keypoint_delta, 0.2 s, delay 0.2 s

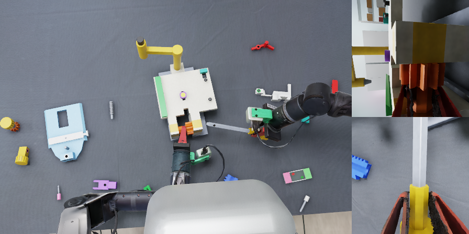R 246 924 205, -49 86 -16, 7 22 97, 18. L 22 970 216, 8 24 97, 4 97 -25, 22. Camera 1035, 0 97 26, 100 0 0

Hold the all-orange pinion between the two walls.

R500500500501504517499496483 L499500504501495502501504499
